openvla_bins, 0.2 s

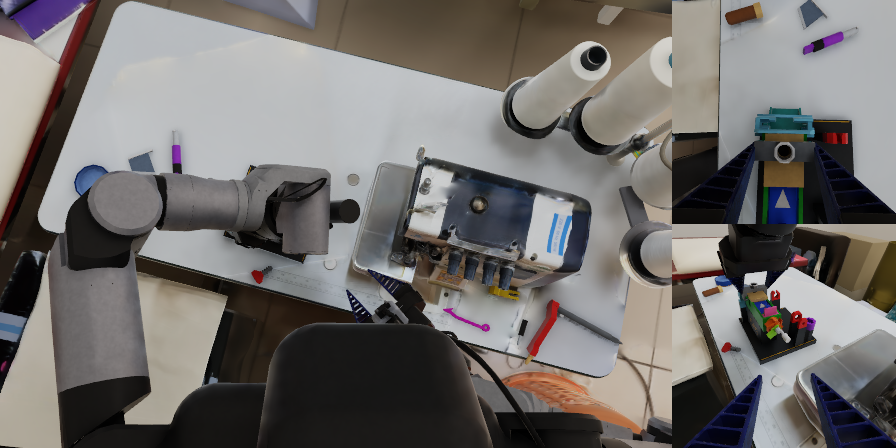R 44 104 1017, -62 -62 48, 72 -69 4, 50. L -175 -22 1065, -52 -3 86, 31 -94 16, 58. Camera 1159, 0 -18 -98

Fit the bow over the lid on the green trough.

128 128 128 128 128 128 127 129 127 128 128 128 128 173
